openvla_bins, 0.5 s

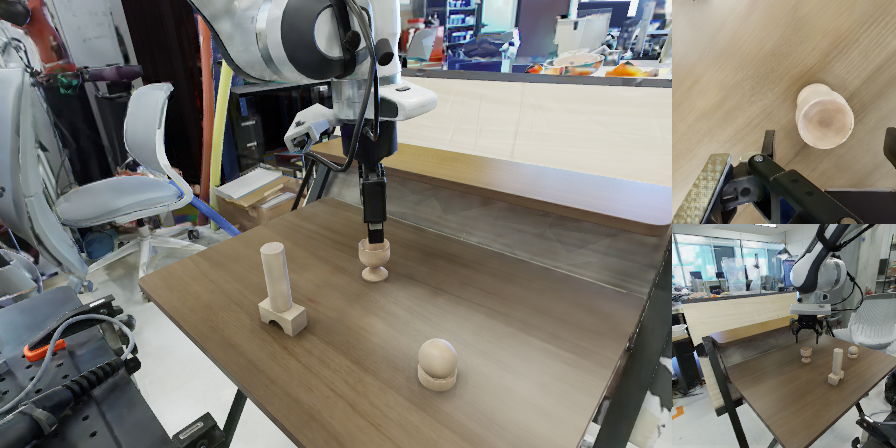R 57 5 589, 9 89 45, 2 -45 89, 80. Camera 355, -7 -89 -44

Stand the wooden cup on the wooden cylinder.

128 128 128 128 128 128 229
